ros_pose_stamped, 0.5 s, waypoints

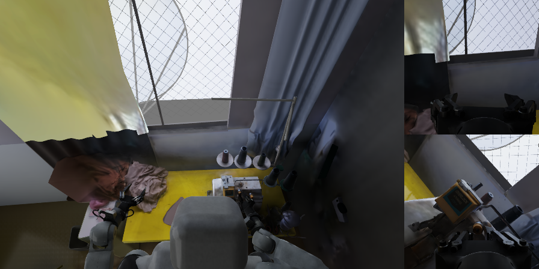R 423 -228 271, 92 20 -34, 39 -62 69, 22. L 414 345 370, 94 -22 -26, -23 -97 0, 89. Camera -85 -34 1349, 67 2 -74, 1 -100 -2
right_pose: {position: {x: 0.4231, y: -0.2282, z: 0.2708}, orientation: {x: 0.712, y: 0.403, z: 0.548, w: 0.172}}
right_gripper: {position: 0.0224}
left_pose: {position: {x: 0.4143, y: 0.3452, z: 0.3698}, orientation: {x: 0.789, y: -0.092, z: 0.603, w: 0.071}}
left_gripper: {position: 0.0894}

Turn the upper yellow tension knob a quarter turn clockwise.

right_pose: {position: {x: 0.4211, y: -0.2282, z: 0.2688}, orientation: {x: 0.747, y: 0.327, z: 0.566, w: 0.120}}
right_gripper: {position: 0.0000}
